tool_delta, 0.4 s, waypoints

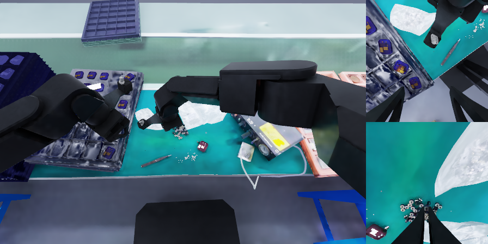R -46 560 304, 1 100 3, -40 -3 92, 5. L -183 401 215, 10 98 14, 79 0 -61, 63. Base. Camera 603, 0 87 50, 100 -1 0

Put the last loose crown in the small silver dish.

R383404496488495544497 L500500500500500500499
